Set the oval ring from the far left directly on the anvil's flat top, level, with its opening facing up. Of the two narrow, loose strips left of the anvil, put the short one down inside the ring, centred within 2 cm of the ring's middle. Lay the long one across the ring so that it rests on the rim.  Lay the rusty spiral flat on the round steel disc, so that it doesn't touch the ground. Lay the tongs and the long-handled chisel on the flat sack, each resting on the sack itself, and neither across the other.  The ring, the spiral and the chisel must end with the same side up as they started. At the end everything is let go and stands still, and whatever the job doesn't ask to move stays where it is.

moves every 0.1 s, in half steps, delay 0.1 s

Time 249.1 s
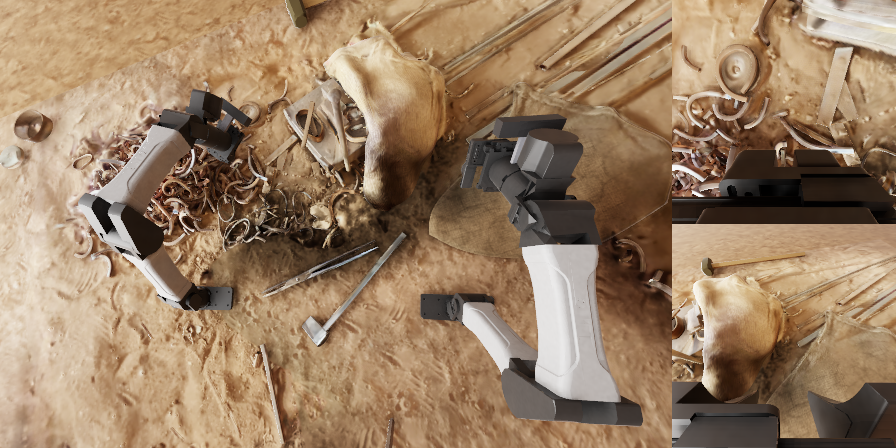C579 R565649305501569573600499499074 L398688334503597524578513439001

L504502491486534503505
L506500492486534503505
L507500490486534503505
L508500492486534503505
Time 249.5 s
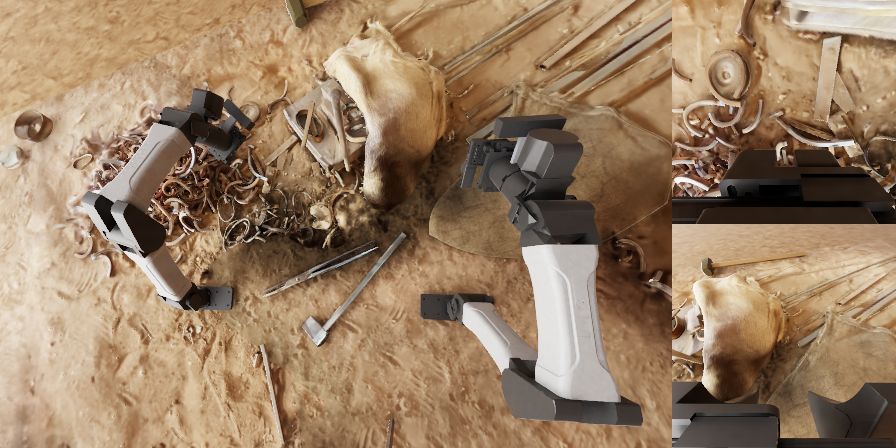C579 R565649305501569573600499499074 L398688334504598521569513429001

L508502491486536503505
L508502491487534501505
L507502490487532501505
L506502492489524500505
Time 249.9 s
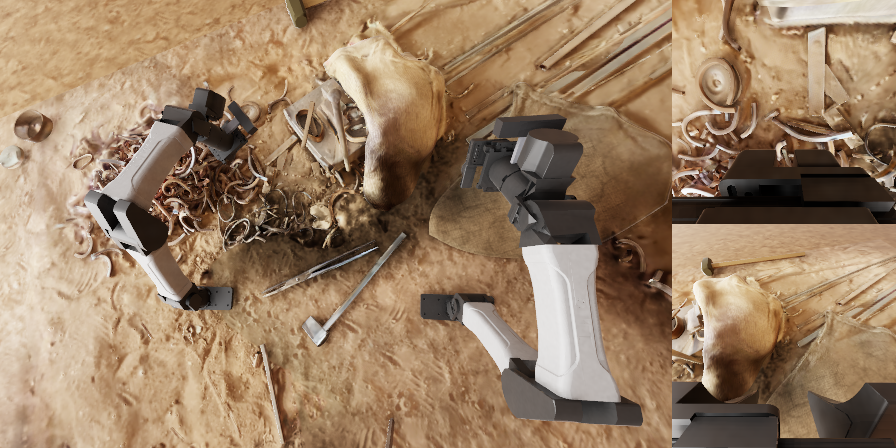C579 R565649305501569573600499499074 L398688334504598518559512420001

L508502492489518500505
L508502492490514498505
L508502492492510499505
L509502493492510499505
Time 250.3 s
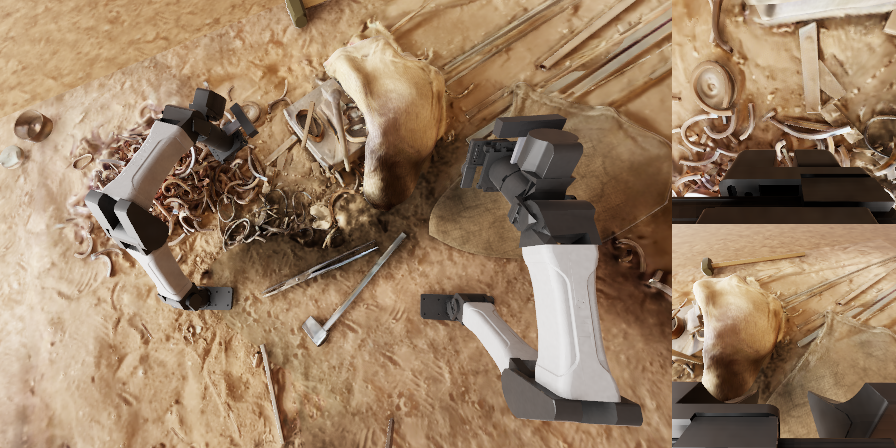C579 R565649305501569573600499499074 L398688334504599516554511417001

L509502493492508499505
L509500495492508499505
L505500493494504498505
L500500494496502498505
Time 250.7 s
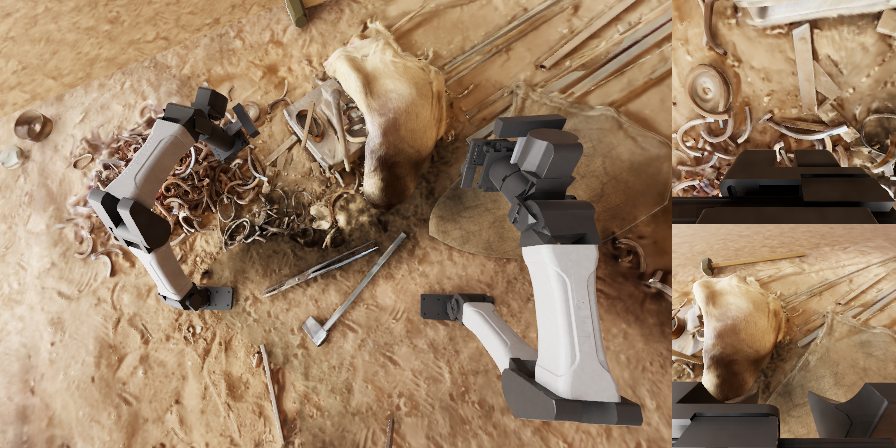C579 R565649305501569573600499499074 L399688334505599514552509415001

L499500497498500499505
L498500499500500500505
L499500502502500501505
L498500504502498501505
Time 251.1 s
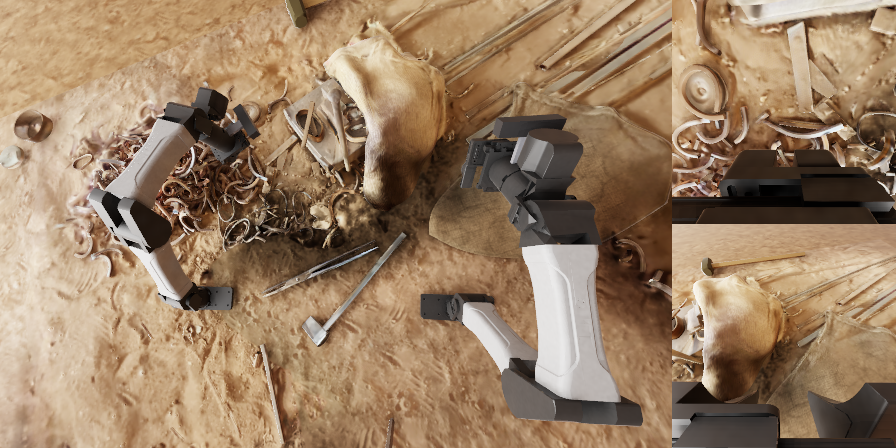C579 R565649305501569573600499499074 L399688333506599512551507414001

L499506502502498501505
L499514502502498501505
L499522502502498501505
L499530502502498501505
L499536502502498501505
L500536504502498501505
L501536507504498500505
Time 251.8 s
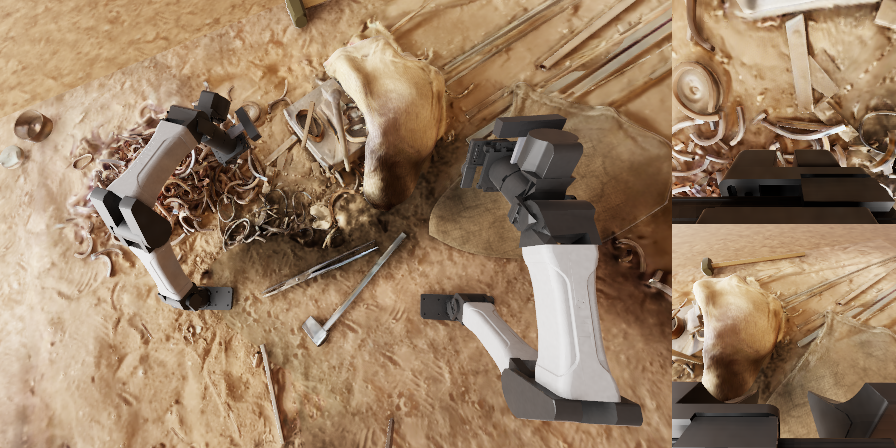C579 R565649305501569573600499499074 L399691332506599511551506414001

L501536509504498500505
L500532506503498499505
L500526506503498499505
L500526506503498499505
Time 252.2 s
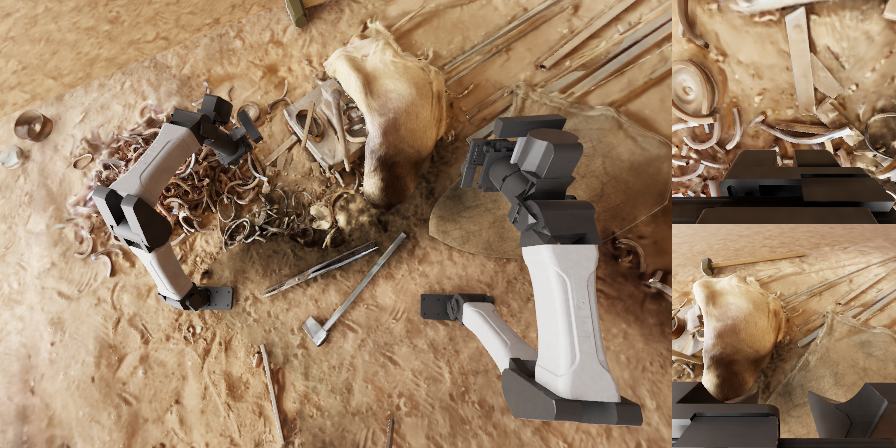C579 R565649305501569573600499499074 L399694332506599511551507414001

L498530504502498501505
L499530502502498501505
L499530502502498501505
L499530502500498500505
